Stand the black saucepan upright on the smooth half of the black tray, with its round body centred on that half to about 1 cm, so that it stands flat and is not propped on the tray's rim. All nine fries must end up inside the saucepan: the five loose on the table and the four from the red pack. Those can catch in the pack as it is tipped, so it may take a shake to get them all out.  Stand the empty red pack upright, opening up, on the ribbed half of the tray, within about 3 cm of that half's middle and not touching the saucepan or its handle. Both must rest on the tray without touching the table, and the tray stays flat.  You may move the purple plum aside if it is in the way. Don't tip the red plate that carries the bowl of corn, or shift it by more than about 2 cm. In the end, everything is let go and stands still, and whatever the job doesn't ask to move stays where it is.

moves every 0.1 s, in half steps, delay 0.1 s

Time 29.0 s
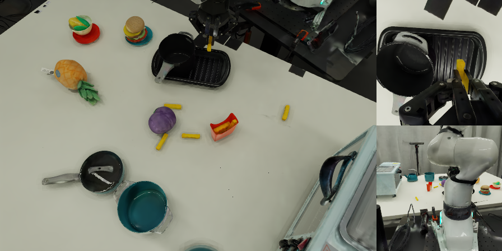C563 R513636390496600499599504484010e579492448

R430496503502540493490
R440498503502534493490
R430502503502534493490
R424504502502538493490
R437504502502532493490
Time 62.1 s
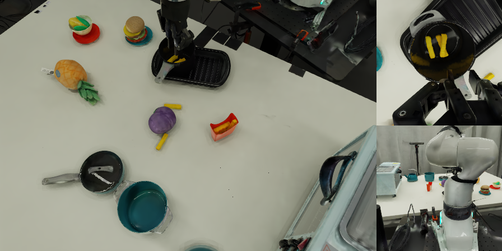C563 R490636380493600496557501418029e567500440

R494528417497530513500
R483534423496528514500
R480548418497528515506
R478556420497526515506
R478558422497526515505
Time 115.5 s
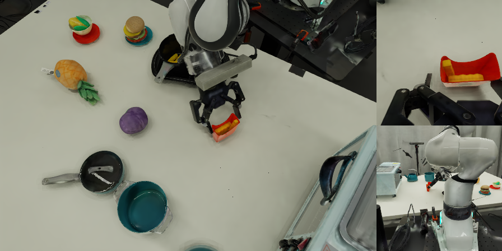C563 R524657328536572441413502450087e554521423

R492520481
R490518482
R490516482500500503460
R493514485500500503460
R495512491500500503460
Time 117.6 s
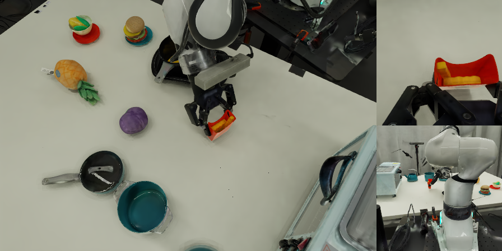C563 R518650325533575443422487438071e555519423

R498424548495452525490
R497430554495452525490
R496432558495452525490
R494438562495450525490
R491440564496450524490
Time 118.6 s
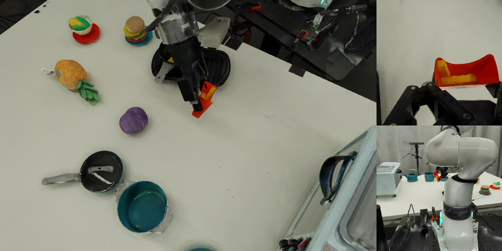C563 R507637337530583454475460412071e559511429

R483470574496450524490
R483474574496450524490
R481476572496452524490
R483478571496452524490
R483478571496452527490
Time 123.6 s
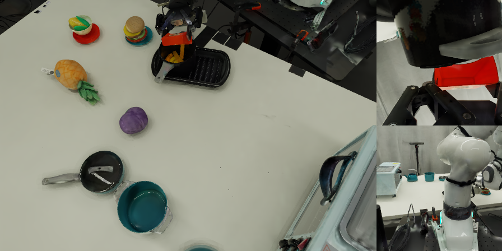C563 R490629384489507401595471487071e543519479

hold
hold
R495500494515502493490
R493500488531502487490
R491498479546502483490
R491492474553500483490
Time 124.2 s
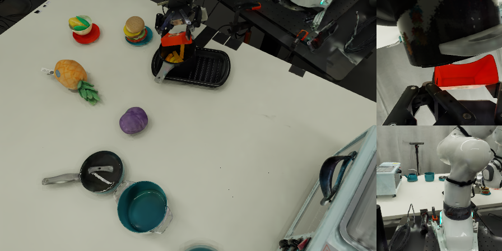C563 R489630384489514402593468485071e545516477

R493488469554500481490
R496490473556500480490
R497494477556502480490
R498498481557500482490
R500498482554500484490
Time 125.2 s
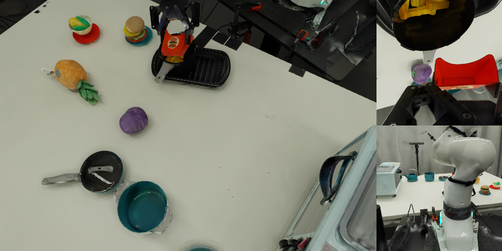C563 R490628377501572430590469470071e563499456

R530514517539470522490
R531512516539468522490
R534508513540468524490
R534506513539468525490
R534506513539468525490
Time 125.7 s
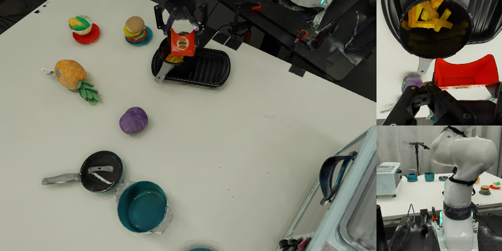C563 R497630380504588453598489487071e570496451

R533504515537468524490
R533504515537466524490
R531504513536466525490
R530504512536466525490
R532504510536468525490
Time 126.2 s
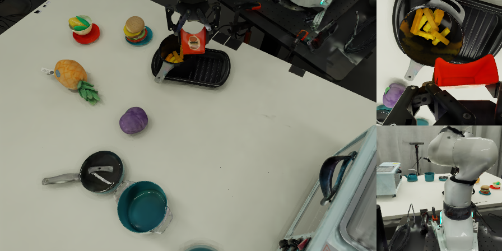C563 R503631383500597475600502506071e576493448

R530506509535468523490
R529508507533466525490
R528510506533466525490
R528514506533466522490
R527520504533466522490
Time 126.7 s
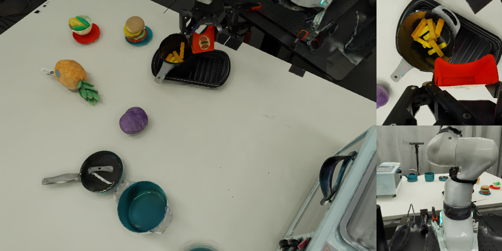C563 R509633386486599499594513533071e581492446

R524522504535466521490
R518528503536466519490
R513532503536466519490
R506538498536466519490
R501544494536466519490
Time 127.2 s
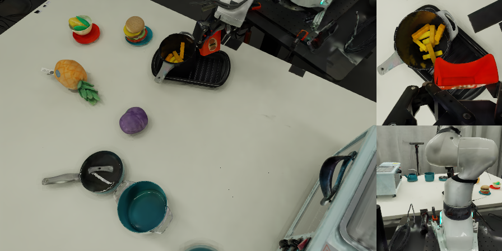C563 R514636389472595515583516554071e582492443

R494548489539466520490
R490548485539466520490
R486550480539466520490
R485552479538466521490
R485552479538466521490
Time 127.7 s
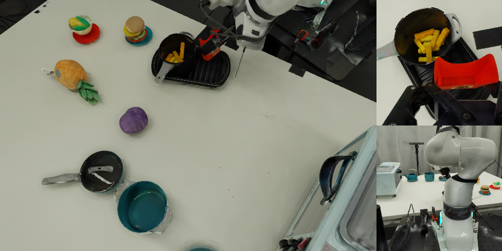C563 R514642391453583530565509576071e578496435

R486554480538466521490
R488556482528476516490
R489558480518486509490
R488554482511492504490
R487542485507496502490
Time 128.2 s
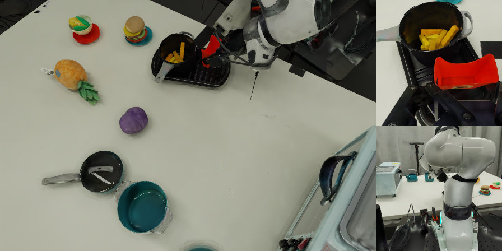C563 R514649390442573535553502585071e575502427

R487538485
R492534484
R493534485
R496536485
R496538485
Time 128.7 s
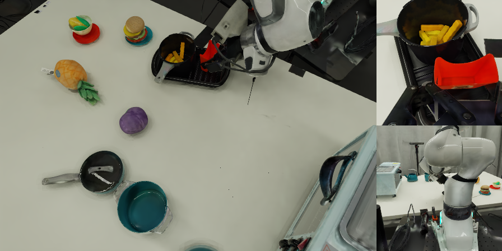C563 R513653390441573535553501585071e572505424

R496538485
R496532485
R496526485
R496520485
R496518485
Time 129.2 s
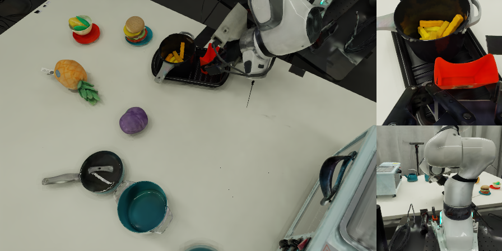C563 R513656390441573535553501585071e571507422

R495516488
R496512493
R497506497
hold
hold
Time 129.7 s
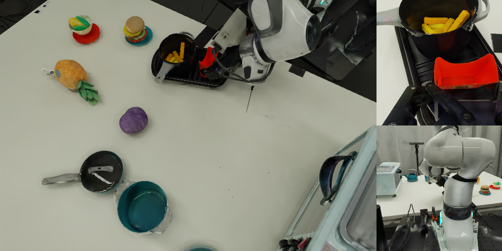C563 R512657388440572536552500586071e570508420

hold
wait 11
R501500502499500498517
R501500502499500498517
R501500502499500498517
R502500499499500498511
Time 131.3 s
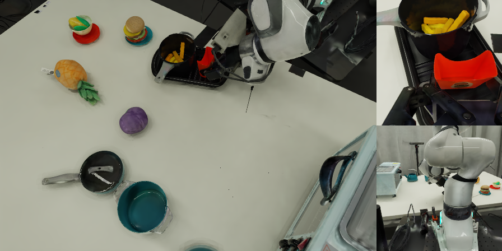C563 R512658389440572536552500585086e570508420

R512482490
R525462480
R535446474
R544432472
R548416476
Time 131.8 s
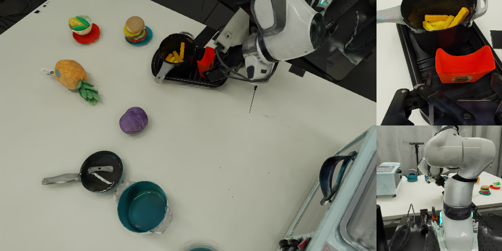C563 R516655385441573534552502585087e573506422

R546404480
R541388487507498502500
R538376492507498502500
R532368497507498502500
R530362502507500502500
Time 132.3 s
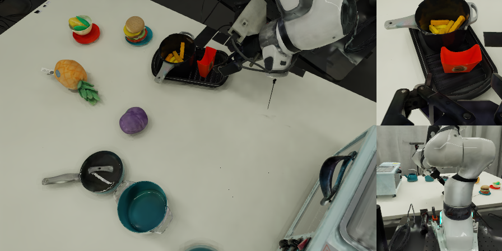C563 R522641380441574533552503585087e580499427

R524396507507500502500
R519432510507500502500
R517464514507500499500
R514484514507500499500
R512488511507500499500
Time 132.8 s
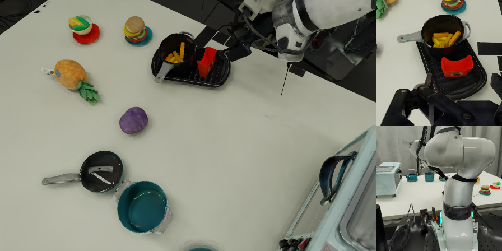C563 R524628380440573533552504586087e588493435

R512486508507500499500
R509486505
R507486502
R503490500
R500496500
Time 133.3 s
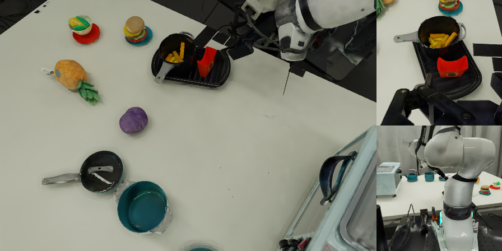C563 R525626381440572535552501586087e589493435

hold
hold
hold
hold
hold
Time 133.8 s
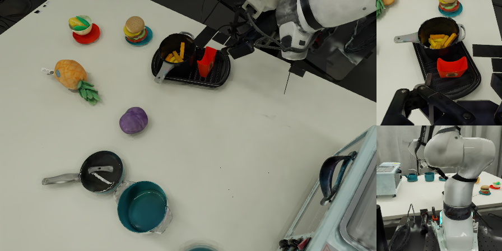C563 R525626381440572535552501586087e589493435

hold
hold
hold
hold
hold
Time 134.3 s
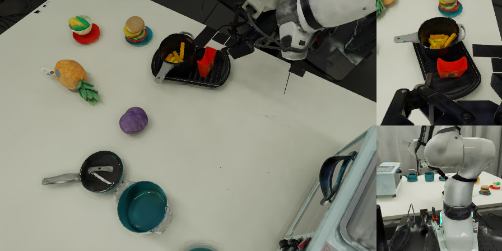C563 R525626381440572535552501586087e589493435

hold
hold
hold
hold
hold
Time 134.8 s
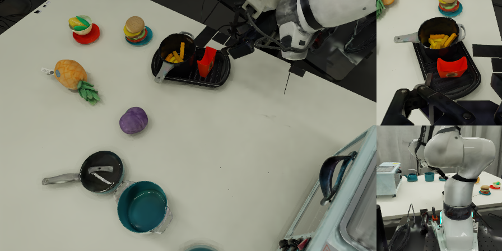C563 R525626381440572535552501586087e589493435

done
